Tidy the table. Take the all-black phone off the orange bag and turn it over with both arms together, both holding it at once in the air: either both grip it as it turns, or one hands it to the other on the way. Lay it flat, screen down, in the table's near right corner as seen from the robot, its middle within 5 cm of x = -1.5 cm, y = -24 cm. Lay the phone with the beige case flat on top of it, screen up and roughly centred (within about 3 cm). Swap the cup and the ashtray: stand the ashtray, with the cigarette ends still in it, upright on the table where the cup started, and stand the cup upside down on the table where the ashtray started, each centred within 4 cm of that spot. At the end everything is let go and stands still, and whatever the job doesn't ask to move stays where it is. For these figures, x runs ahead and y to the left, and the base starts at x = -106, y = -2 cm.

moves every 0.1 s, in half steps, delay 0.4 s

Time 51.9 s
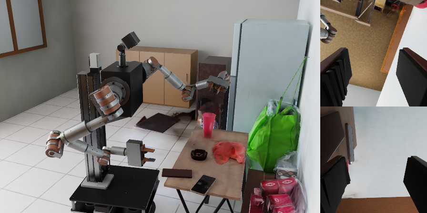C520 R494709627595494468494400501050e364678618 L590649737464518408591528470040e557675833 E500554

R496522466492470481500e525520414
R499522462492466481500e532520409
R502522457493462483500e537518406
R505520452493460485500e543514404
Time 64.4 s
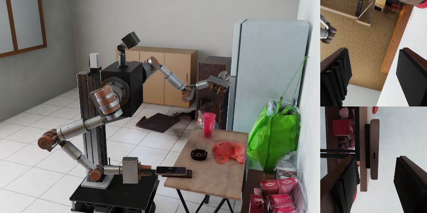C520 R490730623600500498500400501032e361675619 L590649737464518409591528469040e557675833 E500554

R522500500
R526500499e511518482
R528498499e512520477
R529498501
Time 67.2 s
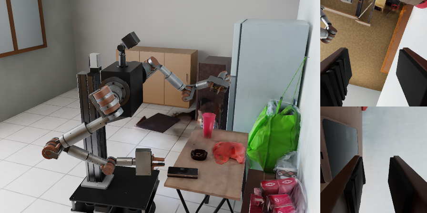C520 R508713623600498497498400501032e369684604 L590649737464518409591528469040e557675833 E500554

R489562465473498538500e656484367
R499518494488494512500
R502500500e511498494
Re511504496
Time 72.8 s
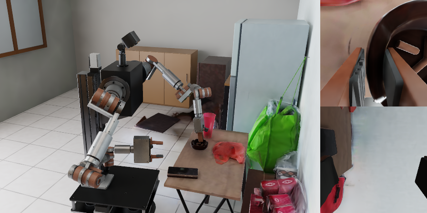C520 R506697623600500499500400501072e410689551 L565712680513597480475483405015e554654771 E500554

L661484611504496501490e552470582
L679468633502494500490e555464598
L675458644498494500490e548460603
L654450638496494499490e538460597
L619454616495494497490e527466578
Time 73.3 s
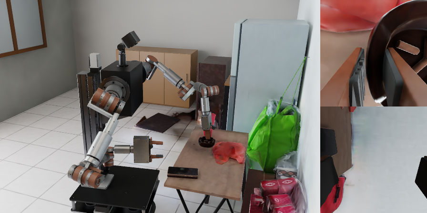C520 R506697623600500499500400501072e409689551 L582711691512598482473485405015e559651778 E500554

L571468572496496499490e515478548
L528486529e506490519
L505496507
L500500500
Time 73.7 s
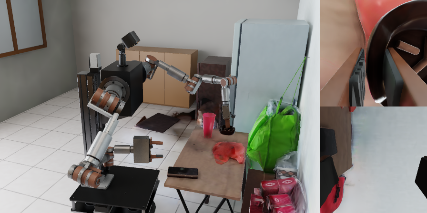C520 R506697623600500499500400501072e409689551 L616703720512598482476485404015e568644797 E500554

L500500500
hold
R500498502e500500502
R501496506504500497500e499504504
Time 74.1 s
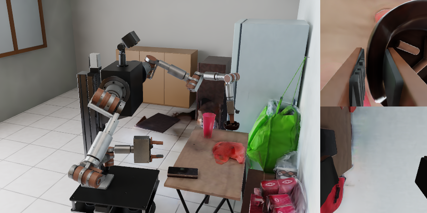C520 R506697623600500499500400501072e410689551 L622700726513597480478483404015e570642803 E500554

R504494511507498495500e501506508
R508490519509496492500e502510510
R509488525512494490500e501512514
R510486533514492489500e501516518
R513484538516492489500e502520522
R514482542520490486500e505522528
R515480548520488486500e505524530
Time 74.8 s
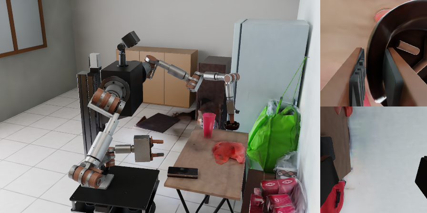C520 R507695626600496501496400495072e410690553 L622700726513597480478483404015e570642803 E500554

R516482552520486486500e506526533
R516482556522486486500e509528537
R517484562522484486500e510530541
R519484568522480488500e512530543
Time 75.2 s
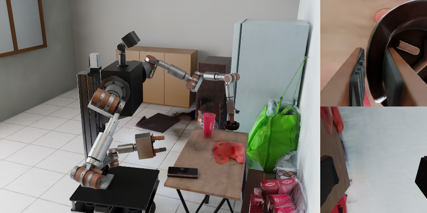C520 R510692635599487507488403481072e410695558 L622700726513597480478483404015e570642803 E500554

R519488570523480490500e512530545
R521490571523480490500e515530548
R524494575521478492500e518530552
R527498578519476494500e518528552
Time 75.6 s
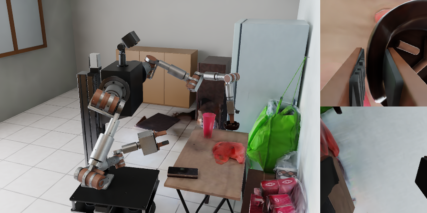C520 R513689648595475516483409463072e412700565 L622700726513597480478483404015e570642803 E500554

R527500578520476498500e520526555
R531506578518476501500e523526557
R533510579517476503500e525524558
R537514581516478507500e528522562
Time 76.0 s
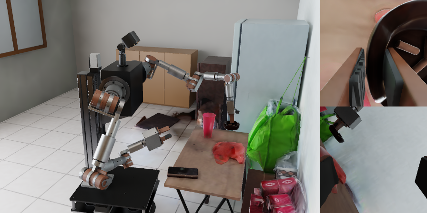C520 R517688664590466527486418445072e415707575 L622700726513597480478483404015e570642803 E500554

R541518580516478509500e530520562
R543520578514480512500e530518564
R546524573513482514500e530514562
R548526571513482518500e530512562
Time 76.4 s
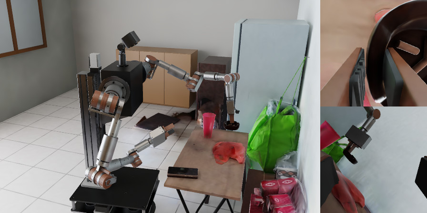C520 R524691683584464540501427432072e421712589 L622700726513597480478483404015e570642803 E500554

R549528568514484520500e532508561
R553530566514486522500e532506563
R552532562513488524500e532504561
R553530555513490524500e531500559
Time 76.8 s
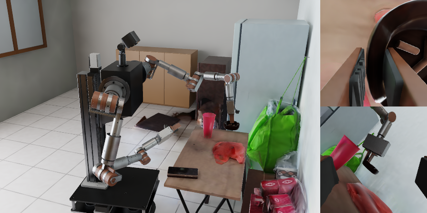C520 R532696698581468548518435426072e426715600 L622700726513597480478483404015e570642803 E500554

R553530553513492526500e531498557
R551530547511494526500e531496555
R547530544513496526500e530494553
R546528540513498526500e528492552
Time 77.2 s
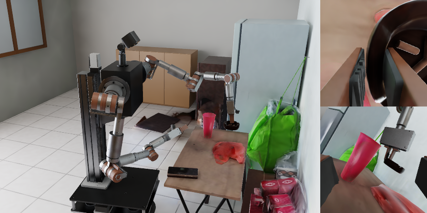C520 R543703711581477554536447423072e432717613 L622700726513597480478483404015e570642803 E500554

R543526537511500526500e528490550
R541524533511500524500e525490546
R538522530513500524500e524488542
R535520524508502523500e522488541
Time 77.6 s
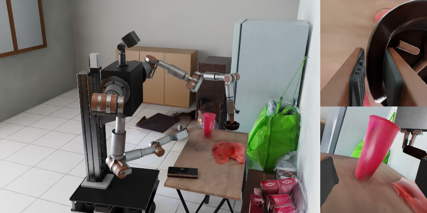C520 R553711721582489556549464421072e439716624 L622700726513597480478483404015e570642803 E500554

R531518523508504521500e517488538
R526516522510504519500e515488536
R522514518509504517500e514488530
R519510513507504515500e513490524
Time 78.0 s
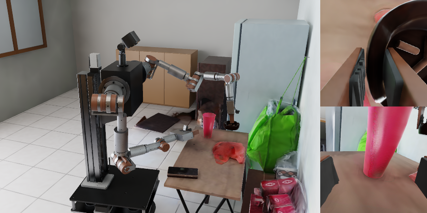C520 R561717728583500556554480418072e444714633 L622700726513597480478483404015e570642803 E500554

R514508512506502511500e512492518
R512506508505502507500e511494514
R509506506503502508500e506494511
R505502503e503496508
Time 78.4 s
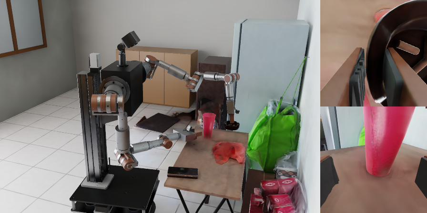C520 R566721732584508553554493416072e447712640 L622700726513597480478483404015e570642803 E500554

Re502498502
hold
hold
hold
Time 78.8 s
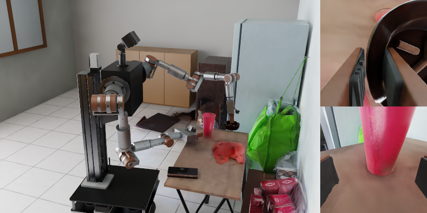C520 R568722733584512553553499415072e449711643 L622700726513597480478483404015e570642803 E500554

hold
R511502506
R522506510
R527506511
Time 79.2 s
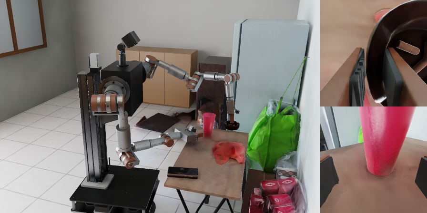C520 R568722733584512552553499415072e449711643 L622700726513597480478483404015e570642803 E500554

R527504511
R526504509
R524504510
R522504508
R513502506
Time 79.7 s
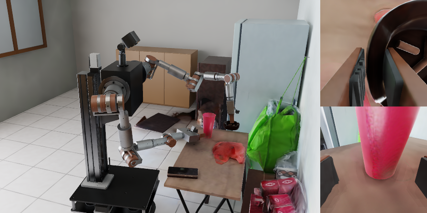C520 R573724735584512552553499415072e453709645 L622700726513597480478483404015e570642803 E500554

R511502506
R513504506
R515502505
R515502505
